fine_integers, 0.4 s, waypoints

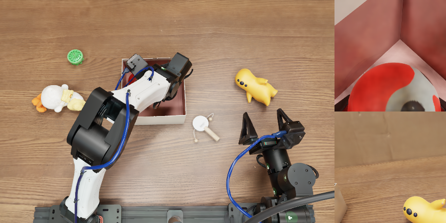R 245 -222 193, 98 16 -6, 15 -97 -18, 93. L 410 112 32, 44 50 -75, 73 -69 -3, 56. Camera 29 33 895, 31 -1 -95, -1 -100 1
24535,-22185,19263,-21345,146,-19770,9320,40987,11208,3228,-24680,-10499,-9242,5585

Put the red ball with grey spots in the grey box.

24533,-22182,19291,-21335,146,-19777,9320,39965,10199,6712,-24729,-10574,-9262,6734
